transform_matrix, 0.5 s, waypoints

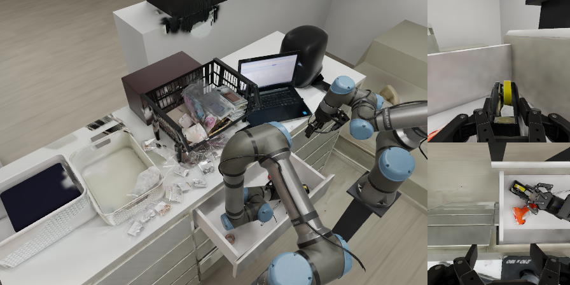R 345 -301 542, 14 0 -99, 0 100 0, 84. L 272 -186 255, -40 -88 -27, -91 42 -5, 50. Camera -67 642 1538, 50 -42 -76, -65 -76 0
right matrix: -0.990 0.001 0.139 0.345 0.001 1.000 0.001 -0.301 -0.139 0.001 -0.990 0.542; gripper: 0.084
left matrix: -0.155 -0.905 -0.396 0.272 -0.224 0.422 -0.878 -0.186 0.962 -0.047 -0.268 0.255; gripper: 0.050

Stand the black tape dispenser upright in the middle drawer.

right matrix: -0.990 0.001 0.139 0.345 0.001 1.000 0.000 -0.301 -0.139 0.000 -0.990 0.542
left matrix: -0.156 -0.903 -0.401 0.272 -0.223 0.428 -0.876 -0.186 0.962 -0.047 -0.268 0.247; gripper: 0.070
